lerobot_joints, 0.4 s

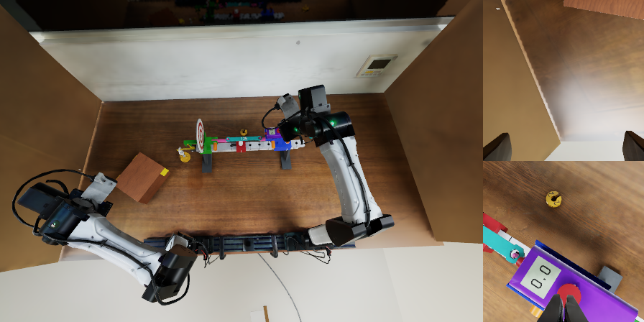R joints 13 94 106 -68 -10 -13, 386 -126 314, 49 30 -82, 52 -85 0, 3. L joints 60 69 81 -69 0 86, 140 496 292, 26 47 -84, -35 -77 -54, 62. Camera 40 22 909, 35 0 -94, -3 -100 -1
{"right_j1.pos": 13.2, "right_j2.pos": 94.2, "right_j3.pos": 106.2, "right_j4.pos": -68.4, "right_j5.pos": -10.0, "right_j6.pos": -13.3, "right_grip.pos": 4, "left_j1.pos": 60.3, "left_j2.pos": 68.6, "left_j3.pos": 80.6, "left_j4.pos": -68.8, "left_j5.pos": 0.3, "left_j6.pos": 86.4, "left_grip.pos": 67}

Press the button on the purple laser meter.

{"right_j1.pos": 2.9, "right_j2.pos": 74.6, "right_j3.pos": 85.1, "right_j4.pos": -56.7, "right_j5.pos": -7.1, "right_j6.pos": -9.3, "right_grip.pos": 51, "left_j1.pos": 60.3, "left_j2.pos": 68.6, "left_j3.pos": 80.6, "left_j4.pos": -68.8, "left_j5.pos": 0.3, "left_j6.pos": 86.4, "left_grip.pos": 68}
